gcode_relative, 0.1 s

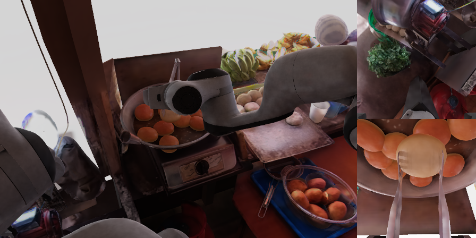R 562 134 357, 84 -3 -55, 4 100 1, 47. L 154 512 408, 0 -1 -100, 75 -66 0, 78. Camera -242 279 983, 72 -15 -67, -20 -98 0

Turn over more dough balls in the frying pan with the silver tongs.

T1 G91 G1 X-4.3 Y-5.0 Z-11.4 A0.0 B-0.6 C-1.2 S45.3
